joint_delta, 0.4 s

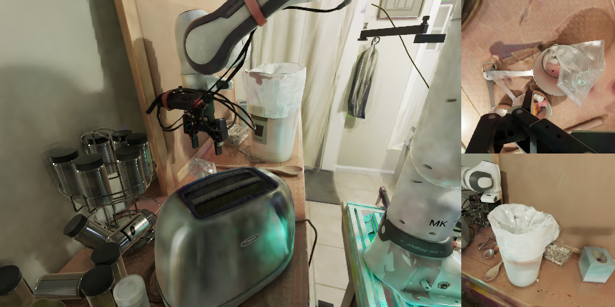R joints -23 2 17 -124 -1 121 105, 520 -58 127, -6 3 -100, 93 -35 -7, 88. Camera 261 494 407, 29 -86 -43, -95 -31 -2

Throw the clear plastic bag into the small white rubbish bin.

R503525501452484594520499
